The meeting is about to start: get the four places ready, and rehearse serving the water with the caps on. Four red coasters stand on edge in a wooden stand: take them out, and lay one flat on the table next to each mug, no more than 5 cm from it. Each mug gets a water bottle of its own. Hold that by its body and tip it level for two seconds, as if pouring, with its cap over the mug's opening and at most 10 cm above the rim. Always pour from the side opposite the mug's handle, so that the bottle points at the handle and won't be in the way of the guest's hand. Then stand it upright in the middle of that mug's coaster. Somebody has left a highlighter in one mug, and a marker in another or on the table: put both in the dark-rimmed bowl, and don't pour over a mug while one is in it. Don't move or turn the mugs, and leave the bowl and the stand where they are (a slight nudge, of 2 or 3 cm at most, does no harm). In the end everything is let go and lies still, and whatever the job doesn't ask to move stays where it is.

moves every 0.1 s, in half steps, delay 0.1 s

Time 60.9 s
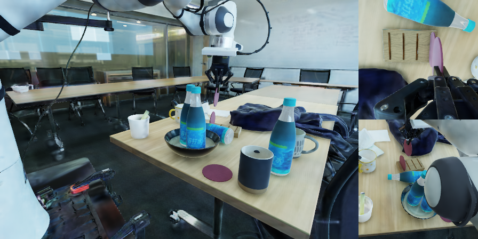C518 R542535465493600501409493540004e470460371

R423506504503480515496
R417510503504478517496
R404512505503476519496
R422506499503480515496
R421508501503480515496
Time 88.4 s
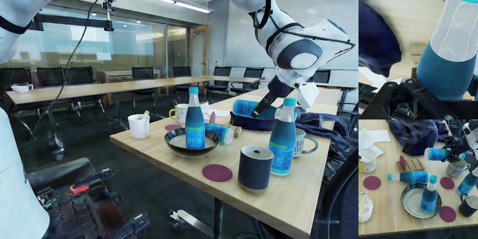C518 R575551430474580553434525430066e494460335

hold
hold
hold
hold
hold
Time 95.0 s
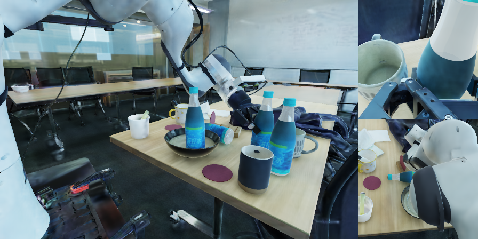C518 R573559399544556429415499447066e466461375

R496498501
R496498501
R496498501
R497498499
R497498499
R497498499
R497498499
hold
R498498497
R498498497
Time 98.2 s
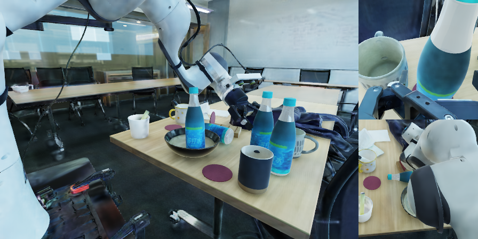C518 R569555404545555430416499445091e463460376

R426446569501508502500
R424460556502510503500
R420474542502514503500
R415482536501516502500
R410486532501518502500
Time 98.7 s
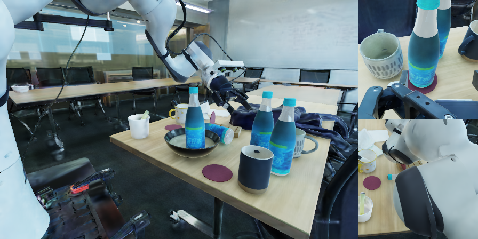C518 R555546414543554428415498448091e456456378

R405490528500520500500
R403492527500520500500
R403494525500520500500
R402496523500520500500
R401498518500520500500
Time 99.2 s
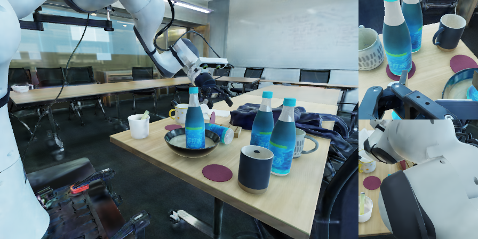C518 R537543418536553423411497455091e450455380

R401500518501520497500
R399504515501522497500
R397506512498522497500
R402508508498520497500
R431508508498516497500
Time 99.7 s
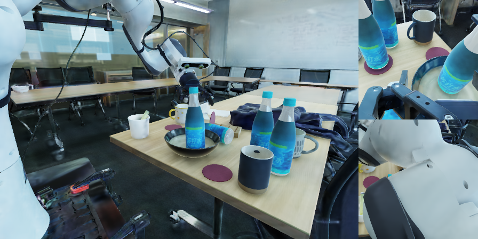C518 R519543420530550419407497464091e445455382

R442514500497512495500
R451518492496512493500
R453522488494510492500
R453522488494510492500
R463518491496508493500
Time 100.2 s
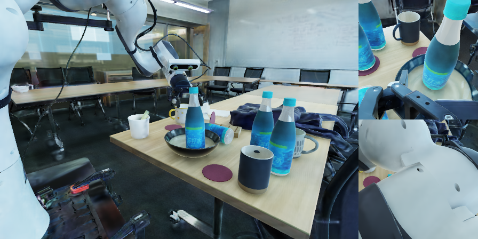C518 R511543419529546416405499467091e442455383

R477518491498506497500
R489518488501506497500
R497518485502506499500
R500518483502506499500
R503518483504506499500
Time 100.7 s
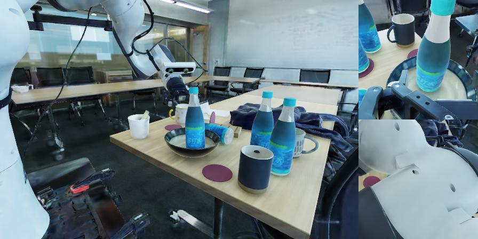C518 R508545416529543414405500468091e441455384

R507518486504504499500
R506514491504504499500
R504512495506504498500
R503510501506504498500
R504508502506502498500
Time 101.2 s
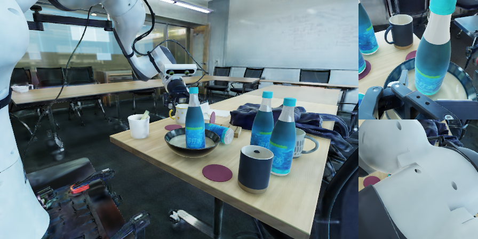C518 R508546414528543414405500469091e441454383

R502508503506502498500
R504510502506502498500
R503508501
R500506500
R500504500
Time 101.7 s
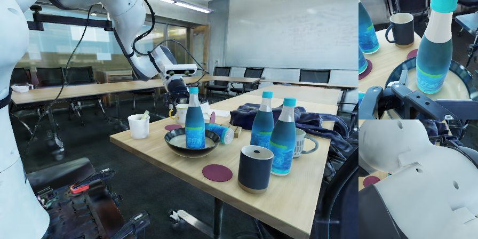C518 R509547414528544415405501469091e441454383

R496502501
R496502501
R496502501
hold
hold
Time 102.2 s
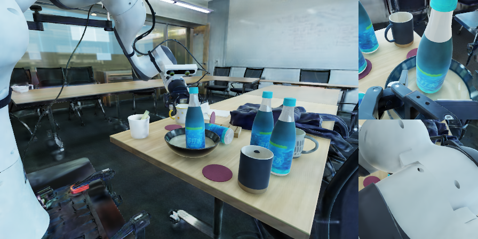C518 R508547414527545415405502470091e442453383

hold
R504508485
R510518469
R515524454
R520526443
R522522444
R523516448
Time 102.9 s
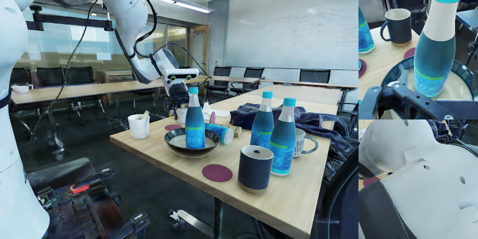C518 R509552409526546415404501471091e443452381

R522508458
R520500472
R519498478
R519498482496496498500
R521498481496496498500
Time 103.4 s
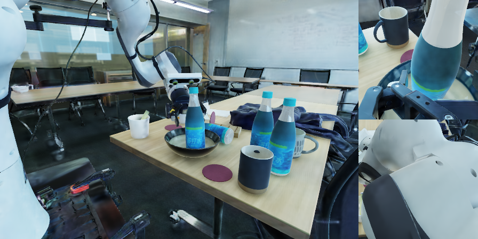C518 R510555402524546415404500472091e444449379

R523500480496496498500
R525500480498494497500
R525500480498494497500
R522496485497494495500
R519494489497496495500
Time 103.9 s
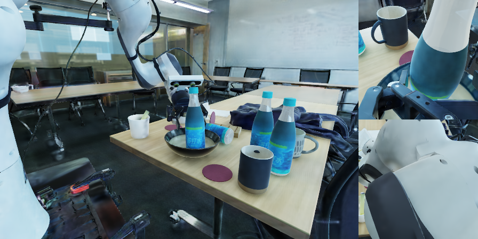C518 R511557399524546415404499472091e445448379

R518492495497496495500
R519492499498494497500
R519490499498494497500
R519490499498494497500
R516492499
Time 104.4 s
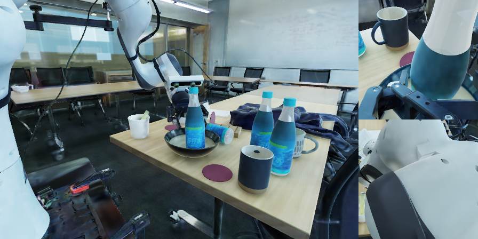C518 R512557398526545415404500472091e445448379

R509496499
R504498499
hold
hold
hold
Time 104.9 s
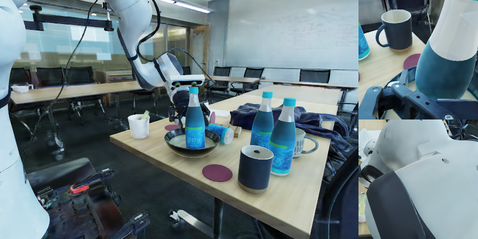C518 R514556398527545415404501471091e445448378

hold
R500500500498500501460
R500498500498500501460
R500498500498500501460
R500498500498500501460
R498500501498500501460
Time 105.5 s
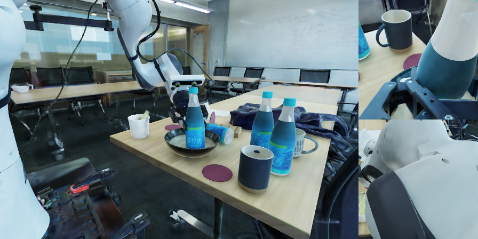C518 R514556398527545415405501470067e445448378

R498500501500500500460
R498500501500500500460
R500500500
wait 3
R501480502
R502462503
R501428504
R499398503
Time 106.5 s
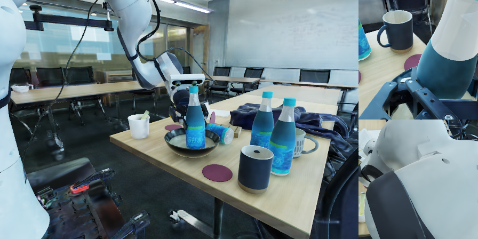C518 R514554398527545415405501470066e444446378

R498412501
R497438499
R497468495
R496488491
R497496492
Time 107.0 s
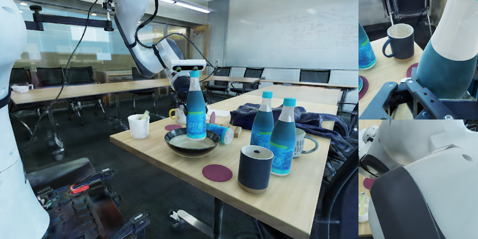C518 R514543399527546415404501470066e443442375

R498498497
R498496501
R501496504
R501498504
R501498504
R501498504
R501498504
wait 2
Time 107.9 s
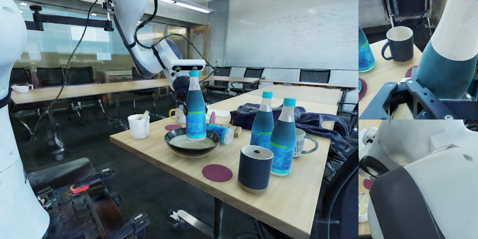C518 R514543398527545415405501470066e443441374

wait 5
R503478491494498506490
R507452481491494511490
R511436463482488524490
R514430449479484536490
R516442434476480543490
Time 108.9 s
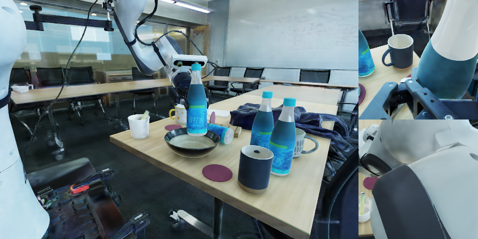C518 R515536396527541413406494468066e443440373

R515458422474480547490
R514476413472478548490
R513488409470478549490
R514496406469478550490
R514500406469478550490
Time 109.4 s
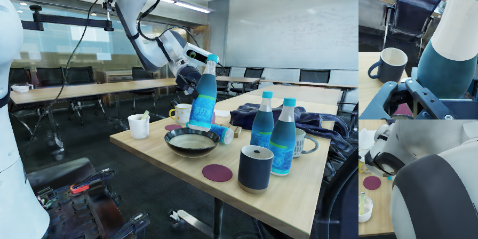C518 R520529384527532409415464462066e445435368

R514506406469478550490
R515510405470478549490
R515514405470480549490
R518520406471480551490
R520526404473480552490
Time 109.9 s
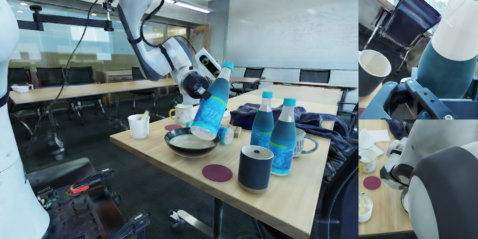C518 R524530366529518406435432466066e448434365

R521528406473480552490
R520532404473480552490
R520532404473480552490
R519536403473480552490
R520538402473482552490
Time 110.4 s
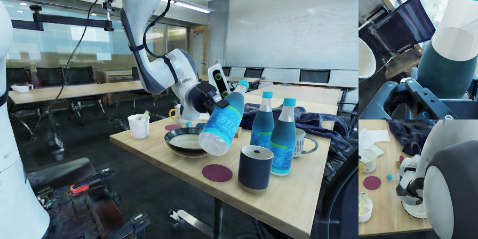C518 R529533351535509407458412476066e451433363

R518540406473484550490
R517538414474486544490
R514536428477488537490
R512534439479490533490
R510532450483492528490
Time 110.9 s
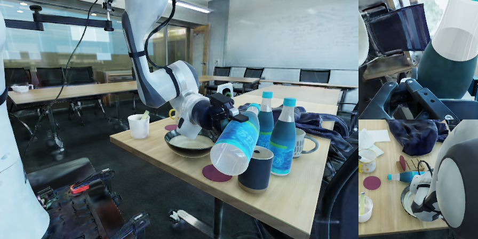C518 R533539336541502409483402490066e455434361

R509528456485492525490
R508526461489494522490
R505522465491496518490
R505522468492496517490
R503520469492496517490
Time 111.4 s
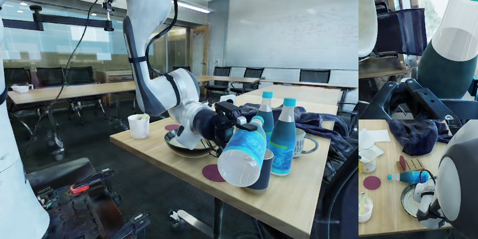C518 R535541332544499410491400497066e456436362

R504522466492496517490
R504522466492498517490
R501518470494498516490
R500516476495500513490
R498514479498500511490
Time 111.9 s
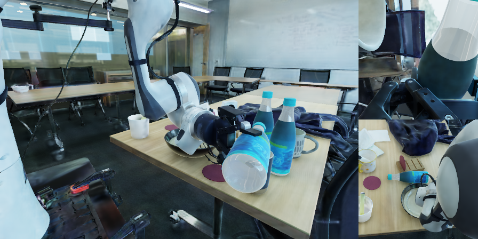C518 R536543330546497411495400501066e457437362

R498512482500500510490
R498512482500500510490
R498510482500500510490
R499508484498500508490
R498504489
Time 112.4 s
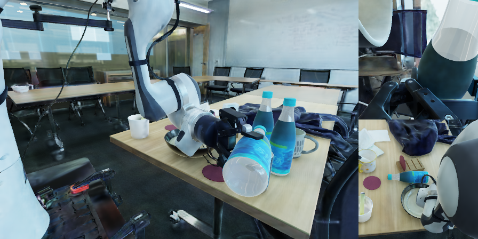C518 R536544328546498411499400501066e458437362

R498500497
hold
R498496504
R498496504
hold
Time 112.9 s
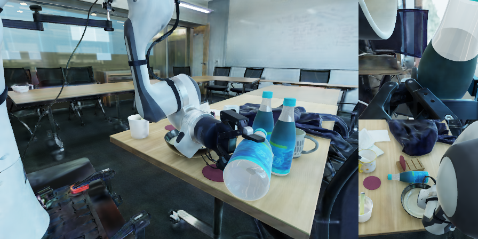C518 R536544327546499411501400502066e458437362

hold
hold
hold
hold
hold
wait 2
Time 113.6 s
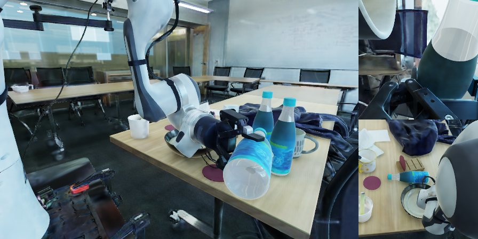C518 R536544327546499411501400502066e457437362

hold
hold
hold
hold
hold
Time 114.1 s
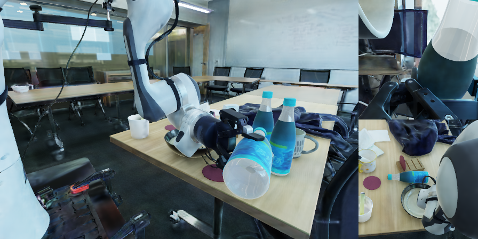C518 R535544327546499411501400502066e457436362

hold
hold
hold
hold
hold
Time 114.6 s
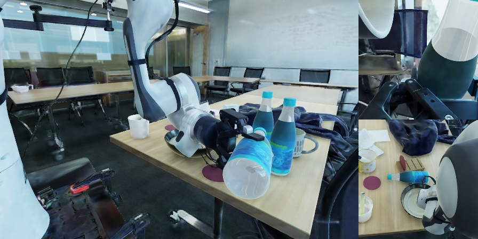C518 R535544327546499411501400502066e457436362

hold
hold
hold
hold
hold
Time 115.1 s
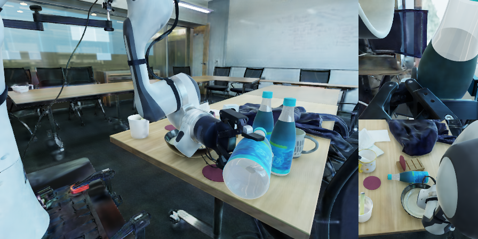C518 R535544327546499411501400502066e457436362

hold
hold
hold
R497498507506502494490
R495496513512504489490
R489492527525506480490
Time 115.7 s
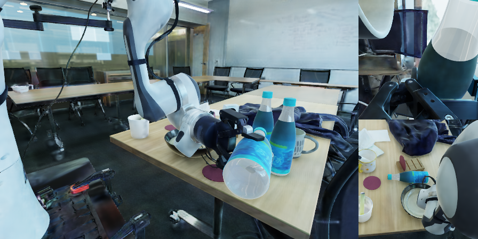C518 R535544327546499411499400501066e457435361

R485488539534508475490
R483484550542510469490
R482482556544512465490
R483484560546512464490
R484488562546514461490
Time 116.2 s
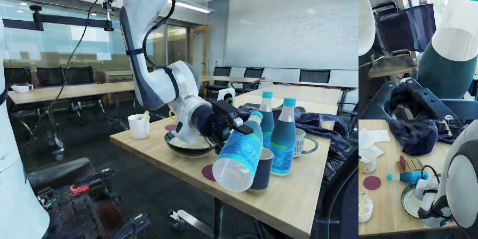C518 R532541335542512410482404479066e453431358

R484492562545514460490
R487496562545514460490
R487500562544514461490
R488502564542516459490
R490504564542516459490
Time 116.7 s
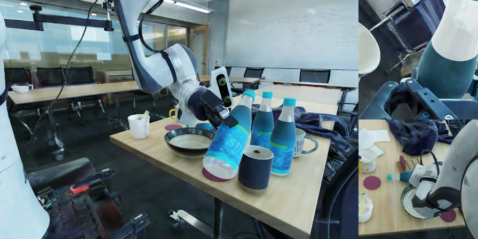C518 R530540345539527412458420457066e450426354

R492506566542516459490
R493510565542516459490
R493512565542518459490
R495514564542518459490
R496516565542518459490
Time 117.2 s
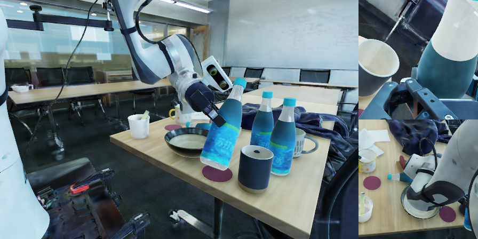C518 R528542356539540417437446444066e447424352

R499520563542518459490
R499524563542520459490
R504534560542520459490
R508542558542520459490
R509548549537518465490
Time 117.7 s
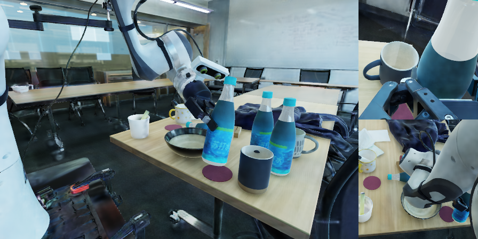C518 R528546365542551425422478442066e446423352

R510552539529516471490
R509554530521512478490
R510548525515510483490
R512544518508506487490
R513536515506504491490
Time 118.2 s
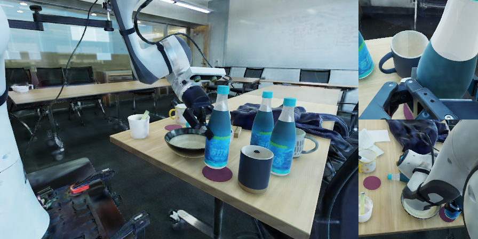C518 R528553370543556429416496446066e447425354

R515534514503502493490
R516530513501502494490
R516530513501502494490
R518532512501502494490
R518528512501502494490
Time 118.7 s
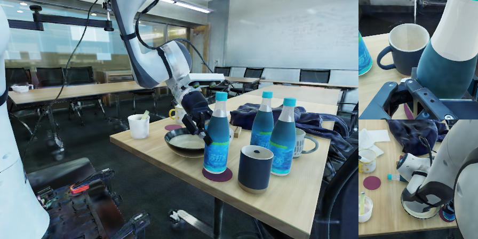C518 R528556370543556429416496446066e448427356

R517522510501500494490
R517516510501500494490
R517512510501500494490
R518510512501500494490
R518510512501500494490
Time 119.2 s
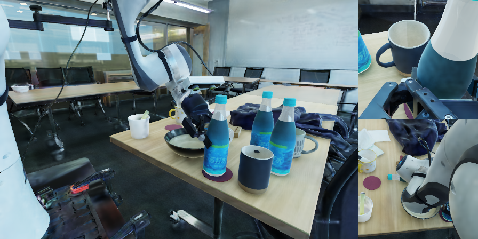C518 R528558370543556429416496446066e449428357

R516510509
R512508507
R508504504
R502500503
hold
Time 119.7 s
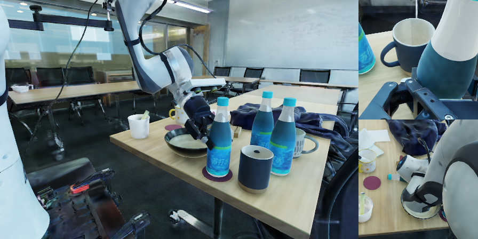C518 R530559371544556429416498446066e450429358

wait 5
R499502498
R499504498
R499504498
R499504498
R499504498500500500525
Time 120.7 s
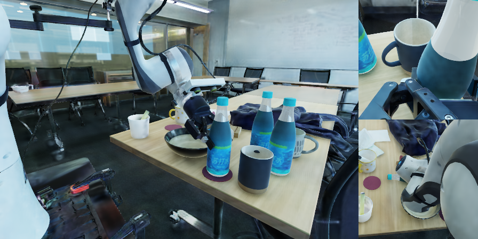C518 R530559371544556429416499446066e450429359

R499502498500500500525
R499502498500500500525
R499504498500502500516
R497504499500502500507
R497504499
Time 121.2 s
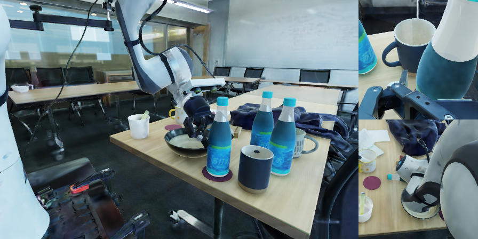C518 R530559371544555429416499446091e450429359

hold
hold
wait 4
R491490516
R483482528502500499500
R474472540
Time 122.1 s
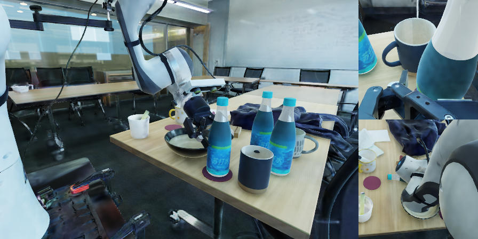C518 R530560372544555430416499446091e450430359

R465464545
R461458543
R460452541
R461448546502504503500
R461444553505506504500
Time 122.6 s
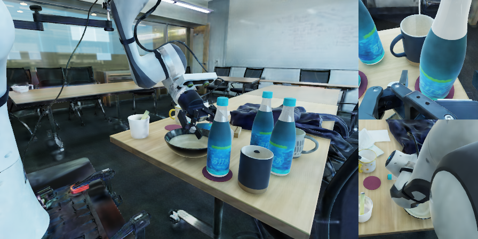C518 R525555382545555430416501446091e446429360

R466444567515512504500
R472446577523516506500
R479452569523516506500
R488456571529520507460
R491460576533524506460
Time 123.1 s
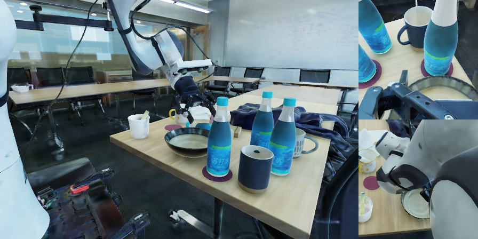C518 R521547397539565435411508454087e445427359

R494470555526518506460
R500474560531520506460
R503480565536524507460
R508482579543528507467
R515482586547528505478
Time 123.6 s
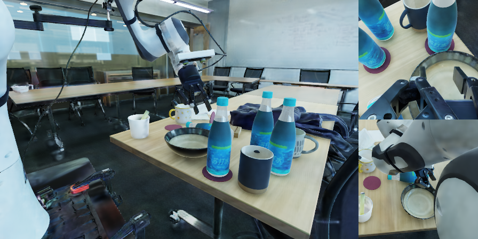C518 R521543410529579445406513470034e446427358

R520486590548530504488
R520490590548530504500
R521494592548530504500
R524498592547530505500
R527502593547532505500
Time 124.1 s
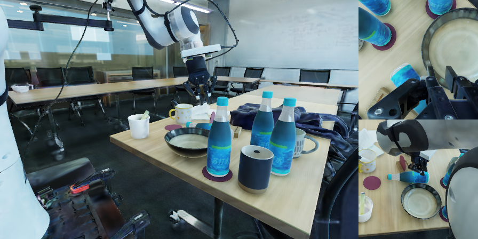C518 R524540424520592465402518491022e448427357

R528504592547532505500
R533508591545532506500
R533508591545532506500
R534512590546532507500
R534514590548532506500
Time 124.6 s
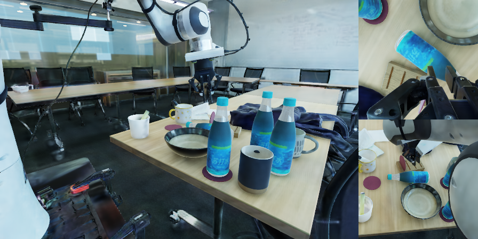C518 R529541441513599490402515516022e452430358

R536522589545532506500
R536526585543532507500
R525520563532522505500
R521526553527518504500
R519526545521516503500
